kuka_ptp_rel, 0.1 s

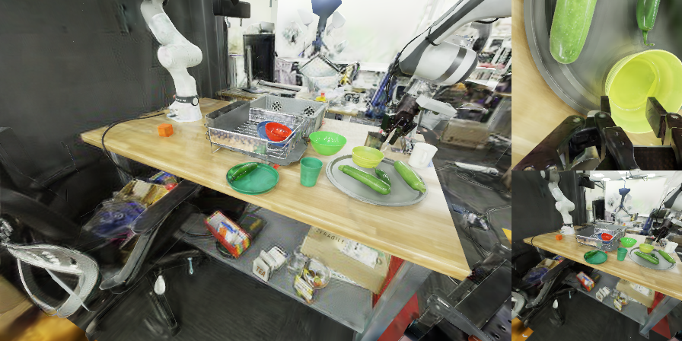R joints -22 42 -7 -93 26 130 -29, 619 -269 107, 7 26 -96, 30 92 27, 40. Camera 180 528 443, 75 -39 -54, -45 -89 2

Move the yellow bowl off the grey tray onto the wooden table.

PTP_REL {A1 -0.03, A2 0.05, A3 0.01, A4 0.05, A5 -0.01, A6 0.01, A7 -0.01}
GRIP(40.8)
